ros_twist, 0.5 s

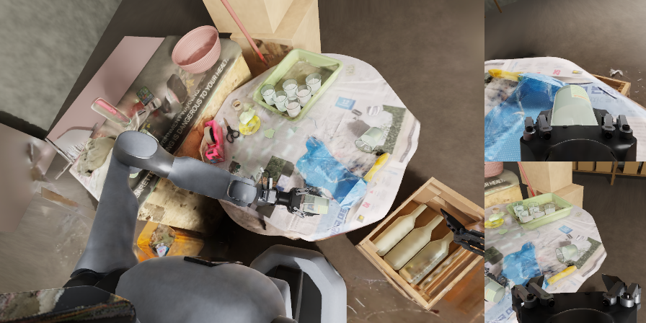R 299 -458 307, 76 29 -58, 35 -94 0, 90. L 330 -157 40, 4 -80 -60, -97 12 -22, 64. Camera 151 -217 868, 36 40 -84, 17 -91 -37

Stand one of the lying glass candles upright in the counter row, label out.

right_twist: {linear: {x: 0.000, y: 0.000, z: 0.000}, angular: {x: 0.00, y: 0.00, z: 0.00}}
right_gripper: {position: 0.090}
left_twist: {linear: {x: 0.076, y: 0.110, z: 0.090}, angular: {x: 0.46, y: 0.03, z: -0.23}}
left_gripper: {position: 0.047}
